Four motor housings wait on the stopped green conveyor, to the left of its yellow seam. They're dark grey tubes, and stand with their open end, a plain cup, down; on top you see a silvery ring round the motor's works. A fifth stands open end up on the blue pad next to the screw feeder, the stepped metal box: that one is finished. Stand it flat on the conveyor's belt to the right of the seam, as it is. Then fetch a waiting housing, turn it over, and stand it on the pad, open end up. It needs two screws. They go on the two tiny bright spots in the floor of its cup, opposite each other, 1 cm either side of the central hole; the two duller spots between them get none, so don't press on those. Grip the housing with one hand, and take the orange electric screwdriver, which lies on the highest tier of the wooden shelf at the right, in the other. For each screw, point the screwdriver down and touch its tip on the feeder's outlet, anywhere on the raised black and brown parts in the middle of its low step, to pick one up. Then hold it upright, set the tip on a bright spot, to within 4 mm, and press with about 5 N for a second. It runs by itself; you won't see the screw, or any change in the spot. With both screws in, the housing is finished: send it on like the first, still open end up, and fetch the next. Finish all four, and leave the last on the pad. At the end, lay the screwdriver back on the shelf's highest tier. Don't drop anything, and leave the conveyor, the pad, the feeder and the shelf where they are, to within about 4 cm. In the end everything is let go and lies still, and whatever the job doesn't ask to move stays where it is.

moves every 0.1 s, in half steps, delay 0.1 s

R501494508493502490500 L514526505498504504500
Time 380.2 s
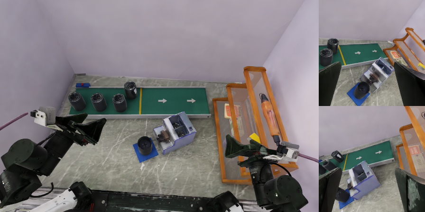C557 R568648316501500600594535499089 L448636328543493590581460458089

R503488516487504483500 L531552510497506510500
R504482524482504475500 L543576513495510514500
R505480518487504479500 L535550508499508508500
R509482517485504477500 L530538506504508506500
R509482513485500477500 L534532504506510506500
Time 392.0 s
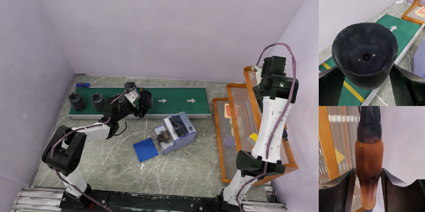C557 R613660353556576533580440500039 L486704391577504564564505423069

R501518512 L562550554473516512490
R501518512 L567552548471514514490
R501518512 L573554543471514514490
R499518512 L584554533471516514490
R499516510 L590556526471516514490
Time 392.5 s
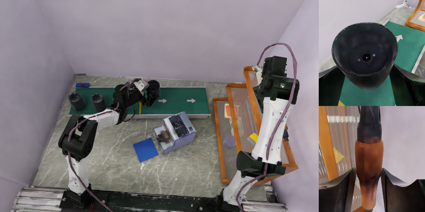C557 R613660352556576533580440501039 L497704407581503559559506419069

R499512508 L590558524471516514490
R484506503502498506490 L590560524469512514490
R470500500507496510490 L588560522471510514490
R458498501509494513490 L587562520469508516490
R440496500513492517490 L585570521469504516490
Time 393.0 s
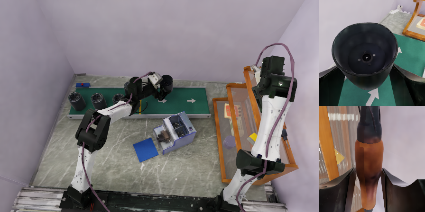C557 R613662354556577532581441502039 L514705415585502553552507415069

R426492497517492521490 L584576525469502516490
R423488491517492521490 L576582521469498516490
R415482485522492525490 L567598518467498516490
R409478482524492527490 L563608514467496518490
R424482479519494523490 L543596507469498516490
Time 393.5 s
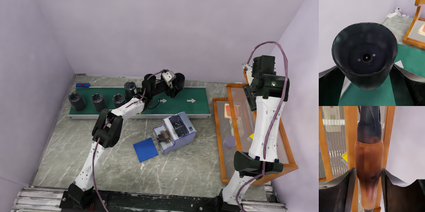C557 R603663356548579539585447503039 L530709422586502550550508414069

R419482481520494525490 L530600498469498516490
R415484483522494529490 L519602491469498516490
R413480488526486532490 L513592491473498514490
R413476490532476538490 L511586487473498512490
R419464491539472540490 L509568483475498512490
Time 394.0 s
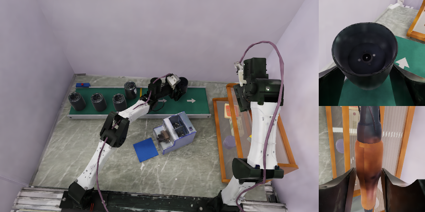C557 R591662356538580547589455504039 L535720425586506551551506414069

R422456497545468541490 L507546484477498510490
R418452505547466541490 L507534484479498509490
R417454513547462541490 L505534484479500509490
R415454519547460541490 L505538484477500510521
R413452524547458541490 L505538484477500510521
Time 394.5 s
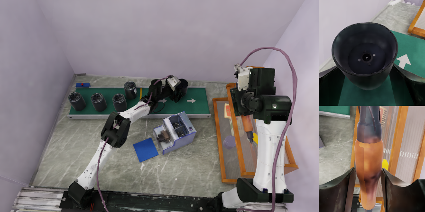C557 R579658352513575565596473512039 L535724425586507551551506414069

R415448523549458541490 L505538484477500510519
R415442523551458541490 L503538486479500511500
R413438522553456543490 L489538483477498514500
R409432520555454543490 L475540480475498516500
R407428520557454542490 L454536469473496518500
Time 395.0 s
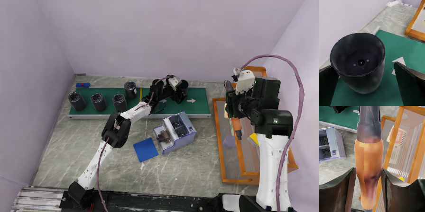C557 R568657353488563577596488525039 L537724424586508551551503414089

R405424518557454544490 L437522456471496520500
R409422516555456543490 L420502447475494516500
R415420513553456541490 L410486444483492511500
R422420509550460537490 L409482452488492507500
R426420507548462535490 L407480456494484504500
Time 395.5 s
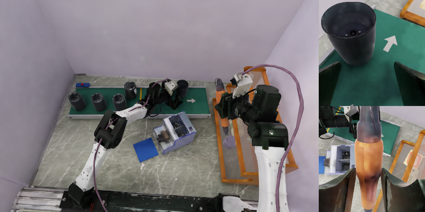C557 R558656356465543583592500539039 L528728414583520551553497415089

R426422501548462533490 L401482462496476504500
R428420497548462533490 L399488456496470504500
R425420493548460531490 L401486456498468504500
R425420491548458531490 L399482458498466502500
R425418487548458529490 L397486458498466502500
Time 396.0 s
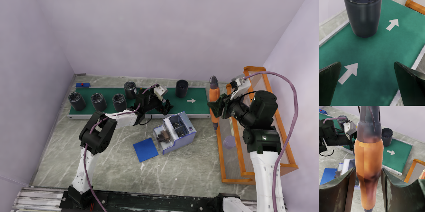C557 R551654358451525583587507549039 L513726405576522562564497423089

R423420483548458529490 L397490454498466504500
R423422479548456529490 L397496452496466504500
R422422473548456529490 L397498452496466504500
R424422471550458527490 L397502452496466504500
R426422467550458527490 L395504451494464506500
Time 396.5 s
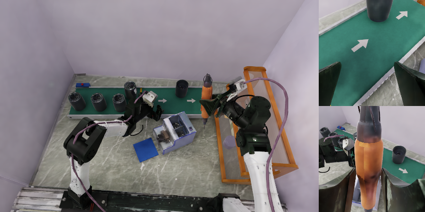C557 R543653361439506579579511560039 L498722395564522574576497435089

R428422465550458525490 L393508451494464506500
R431426462550460525490 L393510451492464506500
R434432464550462523490 L391514449492464506500
R434446468546462523490 L391520449492464506500
R430466470535468518490 L389524449492464506500
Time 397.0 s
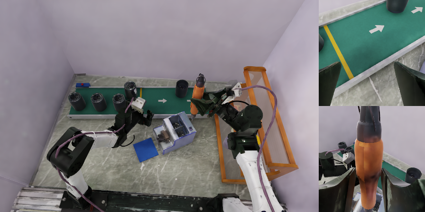C557 R533650360428483568567509573039 L483720386549521584587498450089

R430480470529476512490 L387524449490464507500
R428488469522484507490 L387524451491464509500
R446496473520490505490 L383526457491464509500
R467506484518496505490 L381532461489464509500
R485516491516500505490 L380542466487466509500
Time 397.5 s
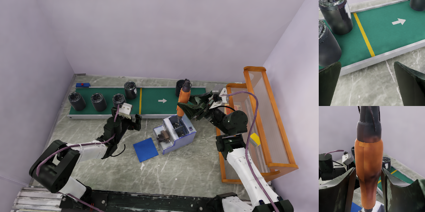C557 R521653357422476557557507582039 L466717378532519593595498468089

R494504494516500505490 L391548489485468509500
R493486488516498503490 L408550506485472509500
R493466484520498505490 L427552517483476509500
R493458482520496505490 L445552514483482509500
R493460480520496505490 L463546516485490509500
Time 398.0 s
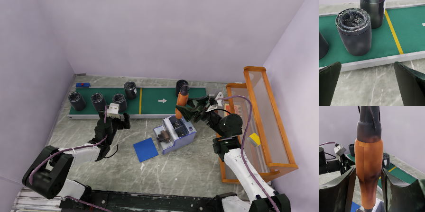C557 R520659359423476560559508580039 L451719380515520597599498485089

R493464480518494503490 L475534520488494507500
R493468480516494503490 L481532521488496507500
R495474484512496503490 L485532517488498507500
R497482486508496501490 L487532515488498507500
R497490490 L487532513488500507500
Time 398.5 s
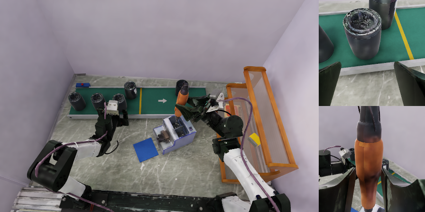C557 R520656358423471557559503581039 L448720384511522597599498489089

R499496492 L487532513488500507500
R500498494 L489532511488500507500
R500500496 L490530505488502507500
L492530499488502507500
R500504500 L490530495488502507500
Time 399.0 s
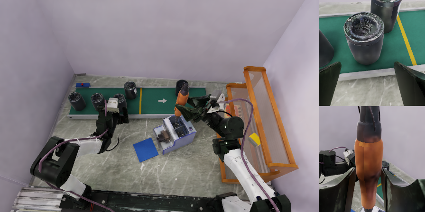C557 R519654356422469555558501582039 L448721387510522597600498490089

R500506502 L490530495488502507500
R500506504 L490530495488502507500
R500506504 L490530495488502507500
R500504502 L490530493488502507500
R500506502 L494528492490502507500
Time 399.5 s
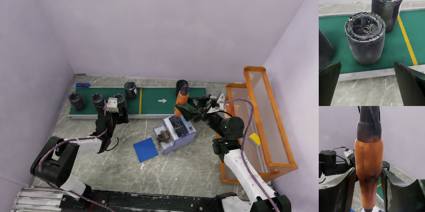C557 R519654356422469555557501582039 L447721388510523597600498490089

R500506502 L497522492492502506500
R500504502 L498514494494502504500
R500504502 L498508496
L500502498
L498498498
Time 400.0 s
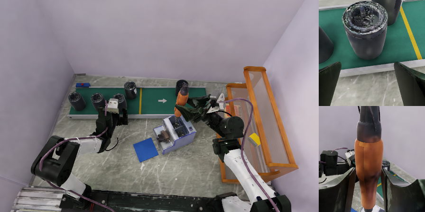C557 R519654356422470555557502582039 L447725387511527596599500489089

hold
L500496500
L500496500
L500496500
L500496500
L500496500
L498496500
hold
L502502524
L503506544
L504510558
L508508560
L509502550504500500500
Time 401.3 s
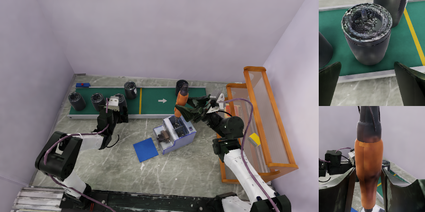C557 R519655356422470555557502582039 L446727392509529595600500490089

L509496544
L508496538
L506496530
L504498528
L506498526
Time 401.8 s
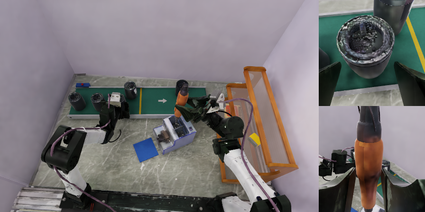C557 R519655356422470555557502582039 L447727398509528596600501491089

L506500528
L506502528
L505504522
L503504516
L503504512
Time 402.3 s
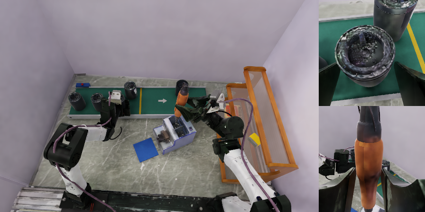C557 R519655357422470556558502582039 L448727401509527596600500491089

L503504510
L503504510
L503504508
L503502508
L502502504502502500466
L502498502502502500466
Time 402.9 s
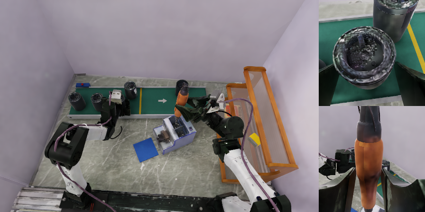C557 R519655357422470556558502582039 L448727402509527596600501490085

L502498500502500500475
L502498500502500500487
L502498500502500500487
L500500500500500500487
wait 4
L500470498
L500442496
L499412484492498497490
L496384472482494495490
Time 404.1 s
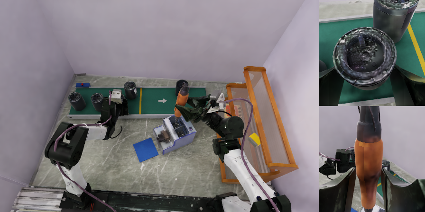C557 R519655357422470556558502582039 L448727402510529595599501490069

L495386452471488492490
L492410432461484488490
L496466404447482487490
L501514384435482490490
L504534375431480490490
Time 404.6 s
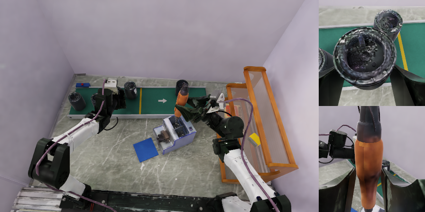C557 R519655357422470556558502582039 L447707398508537593600496493069

L506528373433478490490
L504514375437476490490
L504504377441474490490
L502502378443474490490
L502504376443474492490
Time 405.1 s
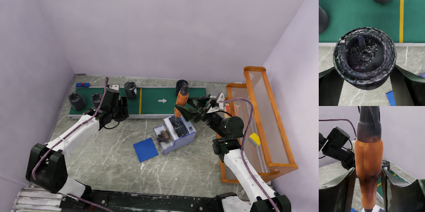C557 R519655357422470556558503582039 L452713378505571570599490504069

L502506372441474492490
L506506371441476492490
L510508371439476492490
L510512369437476492490
L510518367433476494490
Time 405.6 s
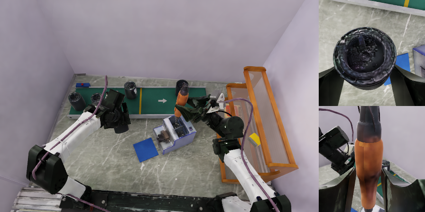C557 R519655357422470556558503582039 L455714361503588547597487518069

L510524367433478494490
L510524367433478494490
L510524367433478494490
L510526367433478494490
L508534367430478496490
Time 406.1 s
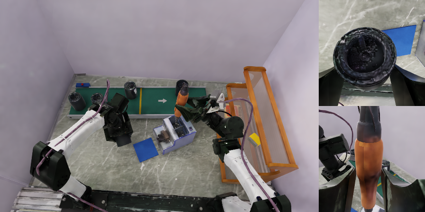C557 R519655357422470556558503582039 L458718345507598519594488531069

L505546365428480499490
L503554364426480499490
L502562372438484502490
L502564380452486503490
L500544408466490504490
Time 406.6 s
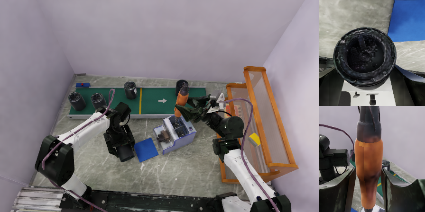C557 R519655357422470556558503582039 L461728330511599489591494542069

L502544430476492504490
L499544448484492503490
L495550452484494505490
L489550451482496507490
L489530459484496507490
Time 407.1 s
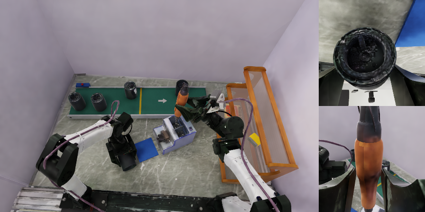C557 R519655357422470556558502582039 L463738323513598484590495543069

L489514461484496507490
L487506459484496507490
L487506459484496507490
L487506459484496507490
L487506459484496507490
L487506461484496507521
L487506461484496507521
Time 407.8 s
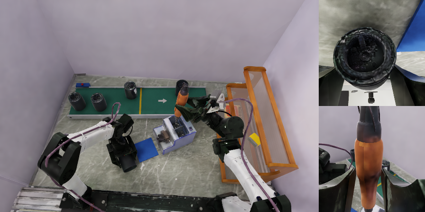C557 R519655357422470556558502582039 L463740323513598484590495544069

L487504461484496507519
L486498471486498507500
L489494481490498507500
L489494487494500506500
L492496493
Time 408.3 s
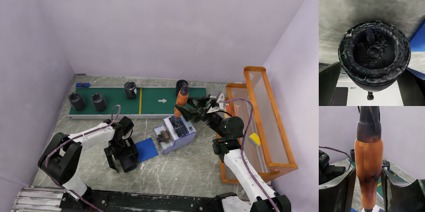C557 R519655357422470556558502582039 L463741319512597479589498545089

L494470496511500509500
L494442500527500516500
L494404506541500521500
L497374516551500521500
L498400526543542511500
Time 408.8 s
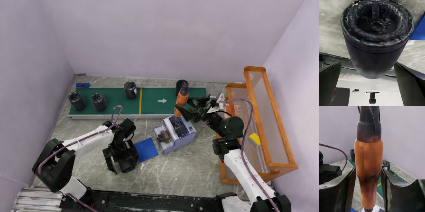C557 R519655357422470556558502582039 L463733316505599486590501543089

L489444523529584508500
L483486517515622509500
L485500515508648507500
L493496520508662501500
L500492526510668495500
